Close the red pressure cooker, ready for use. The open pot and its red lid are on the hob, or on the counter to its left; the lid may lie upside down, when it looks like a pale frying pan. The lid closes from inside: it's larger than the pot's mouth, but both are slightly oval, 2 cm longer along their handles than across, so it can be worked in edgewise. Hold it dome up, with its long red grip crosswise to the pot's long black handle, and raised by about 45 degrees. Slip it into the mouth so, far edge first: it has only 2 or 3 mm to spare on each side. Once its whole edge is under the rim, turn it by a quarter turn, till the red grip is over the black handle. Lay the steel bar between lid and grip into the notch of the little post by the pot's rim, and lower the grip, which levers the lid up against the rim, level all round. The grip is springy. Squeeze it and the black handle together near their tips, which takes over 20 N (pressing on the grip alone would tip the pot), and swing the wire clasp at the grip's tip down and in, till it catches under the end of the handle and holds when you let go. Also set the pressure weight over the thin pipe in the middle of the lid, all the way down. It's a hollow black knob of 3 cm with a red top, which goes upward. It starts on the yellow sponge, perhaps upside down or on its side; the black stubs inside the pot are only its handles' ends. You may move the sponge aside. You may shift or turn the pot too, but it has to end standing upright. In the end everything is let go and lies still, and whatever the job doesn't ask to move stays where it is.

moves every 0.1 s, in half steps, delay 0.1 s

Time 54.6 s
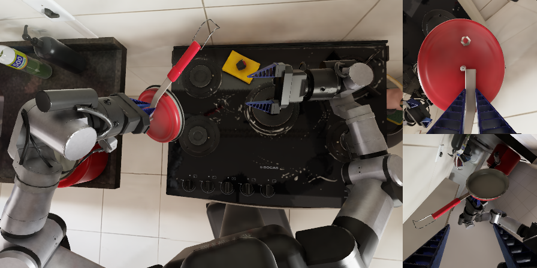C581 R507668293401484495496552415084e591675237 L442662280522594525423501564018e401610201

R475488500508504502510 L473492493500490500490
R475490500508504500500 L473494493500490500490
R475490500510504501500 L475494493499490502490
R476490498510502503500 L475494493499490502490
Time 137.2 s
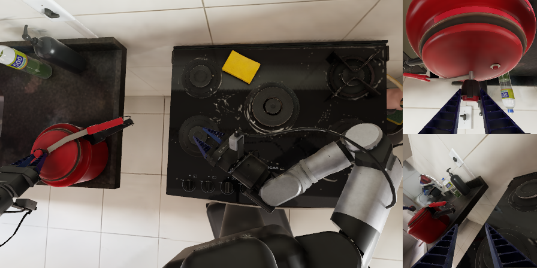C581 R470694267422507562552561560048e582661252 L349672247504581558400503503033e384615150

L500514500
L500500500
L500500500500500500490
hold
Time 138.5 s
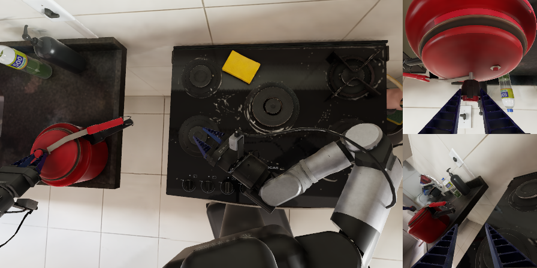C581 R470694267422507562552561560048e582661252 L349673247504581559400503502032e384615149

L501508498
L501508498
L500510500
L498510499
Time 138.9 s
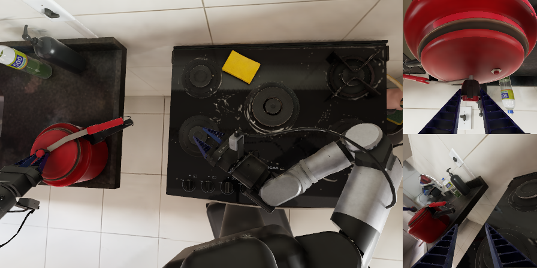C581 R470694267422507562552561560048e582661252 L349674247504581559400503502032e384615149

L501510498
L501510498
L501508498
L498508499
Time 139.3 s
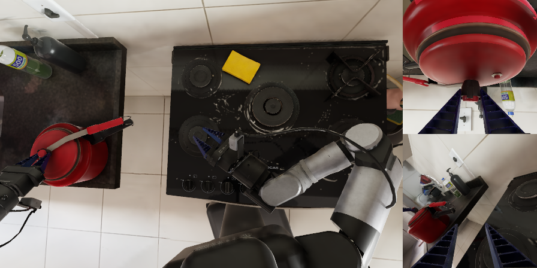C581 R470694267422507562552561560048e582661252 L349676247504581559400503502032e384615149

L498510499
L501510498
L501512496
L500500500
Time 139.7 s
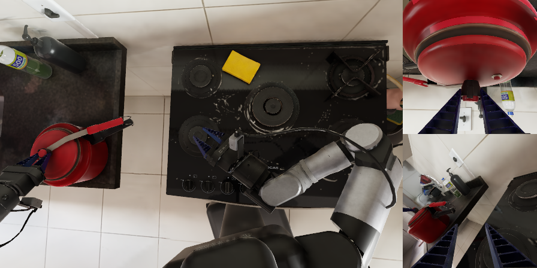C581 R470694267422507562552561560048e582661252 L349676247504580560400503502032e384615149

L500500500500500500490
hold
hold
hold
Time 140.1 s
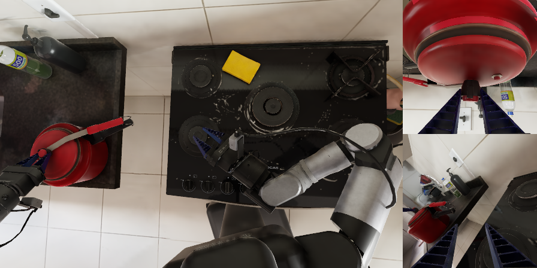C581 R470694267422507562552561560048e582661252 L349676247504580560400503502032e384615149

hold
L500502500500500500524
L500502500500500500524
L500500500500500500521
L500500500500500500505
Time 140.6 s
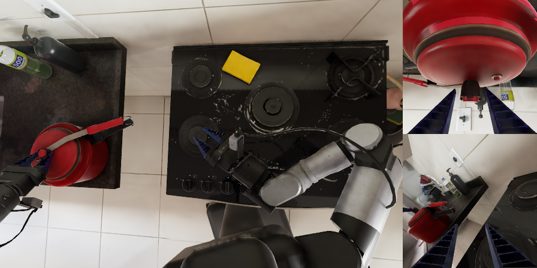C581 R470694267422507562552561560048e582661252 L349676247504580560400503502055e384615149

hold
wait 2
L500478484
L498454467
L496428453
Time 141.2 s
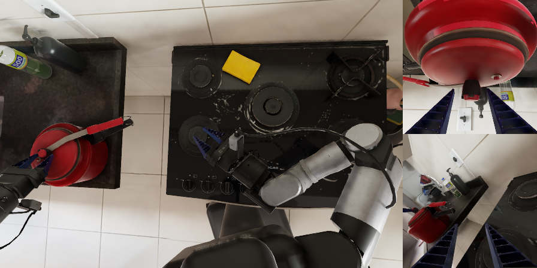C581 R470694267422507562552561560048e582661252 L349673244504580559400503502056e384614146

L496418445
L496448468
L498480493
hold
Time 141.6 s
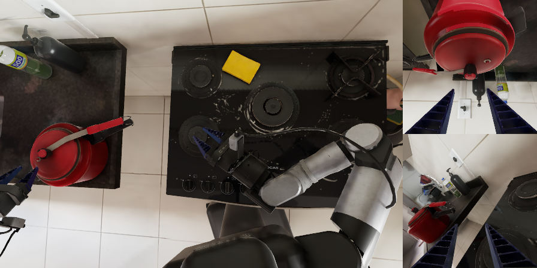C581 R470694267422507562552561560048e582661252 L348663237504580560400503502056e386613141

hold
hold
hold
hold
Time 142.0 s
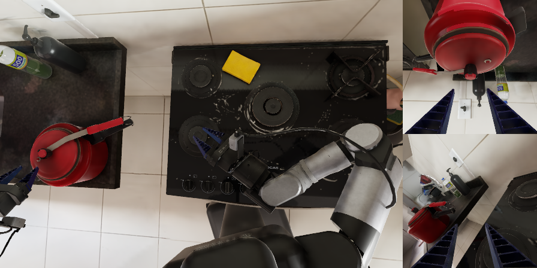C581 R470694267422507562552561560048e582661252 L348662237504580560400503502056e386613141

hold
hold
hold
hold
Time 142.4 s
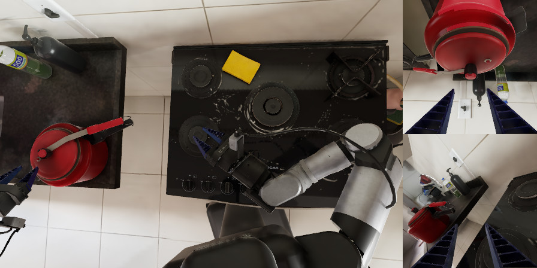C581 R470694267422507562552561560048e582661252 L348662237504580560400503502056e386613141

hold
hold
hold
hold
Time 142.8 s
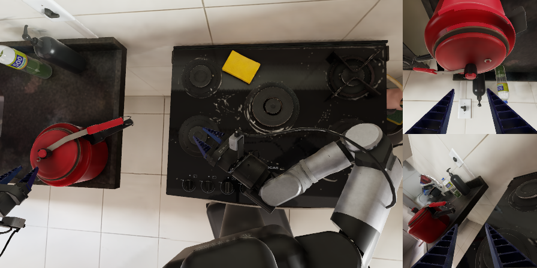C581 R470694267422507562552561560048e582661252 L348662237504580560400503502056e386613141

done
